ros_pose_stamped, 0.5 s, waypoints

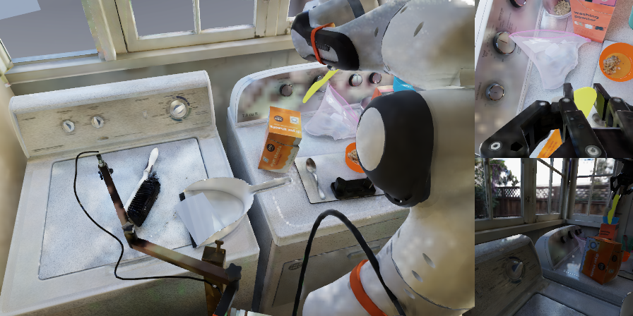R 647 53 383, 43 -26 -87, -78 -58 -21, 23. Camera -222 207 869, 67 11 -73, 17 -98 2
pose: {position: {x: 0.6467, y: 0.0534, z: 0.3831}, orientation: {x: 0.851, y: -0.457, z: 0.259, w: 0.014}}
gripper: {position: 0.0234}

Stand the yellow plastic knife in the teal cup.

pose: {position: {x: 0.6418, y: -0.1737, z: 0.3581}, orientation: {x: 0.888, y: -0.371, z: 0.253, w: 0.098}}
gripper: {position: 0.0000}
